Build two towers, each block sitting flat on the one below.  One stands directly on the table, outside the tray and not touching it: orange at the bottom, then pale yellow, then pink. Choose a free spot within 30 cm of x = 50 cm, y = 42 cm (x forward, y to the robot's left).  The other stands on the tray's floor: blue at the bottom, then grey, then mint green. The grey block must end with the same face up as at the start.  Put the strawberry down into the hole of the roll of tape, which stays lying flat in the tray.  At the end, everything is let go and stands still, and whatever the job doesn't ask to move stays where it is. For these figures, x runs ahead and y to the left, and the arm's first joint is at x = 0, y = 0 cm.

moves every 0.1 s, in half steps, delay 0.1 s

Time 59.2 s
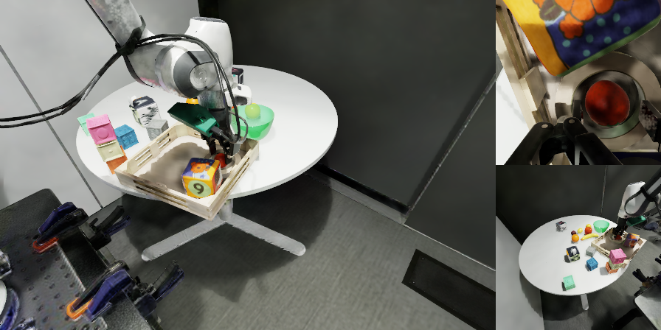C541 R481610391497600498426499567061e432461327

R503468503504502495505
R494428504502510496500
R485390505502520496500
R453368509499534497500
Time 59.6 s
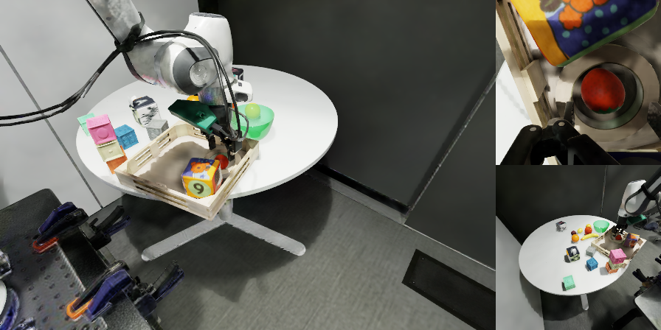C541 R482606392499600500427499568071e430460326

R425360514498544499500
R389372523498556499514
R365388528498566499514
R345412533497576501512
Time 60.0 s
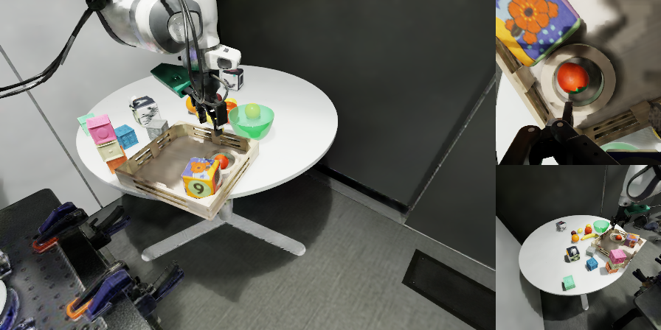C541 R474588398500600501443499582077e420450322

R336430534497584501500
R335448537497588501500
R336458540496592500500
R337470543496592500500
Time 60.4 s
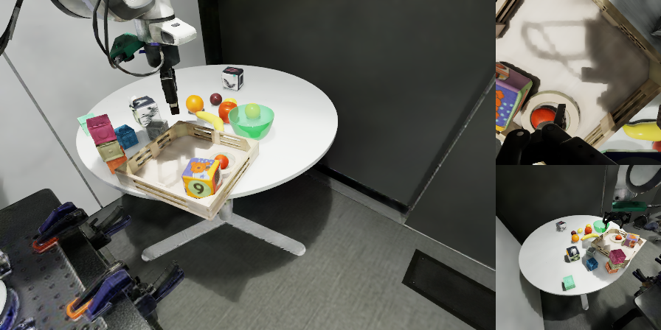C541 R449577407499600501480499598084e407444318

R340476546498594499500
R342490551498590499500
R343500554497588501500
R356524555497578501500
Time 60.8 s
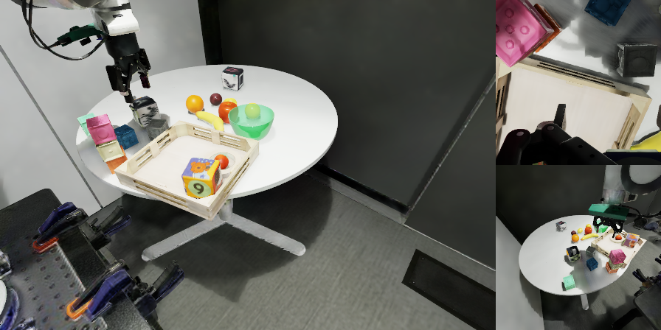C541 R424574415500600501524499597084e399443319

R370542558497572501500
R403574551497558501500
R431598545498550499500
R467602532498536499500
